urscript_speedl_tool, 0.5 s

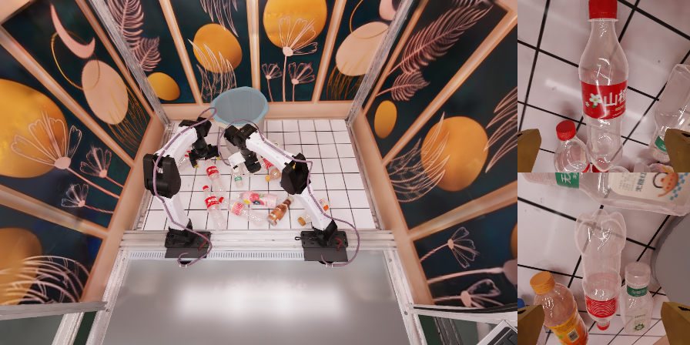R -61 820 556, 8 97 21, -42 -16 89, 83. L -274 826 560, 0 100 1, 91 0 41, 91. Camera 954, -2 86 51, 100 3 0

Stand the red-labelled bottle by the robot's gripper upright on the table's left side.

speedl(in_tool([0.000, 0.000, 0.000, 0.00, 0.00, 0.00]), a=5) # right
rq_move(40) # right
speedl(in_tool([-0.002, 0.004, 0.171, 0.00, -0.01, 0.00]), a=5) # left
rq_move(18) # left
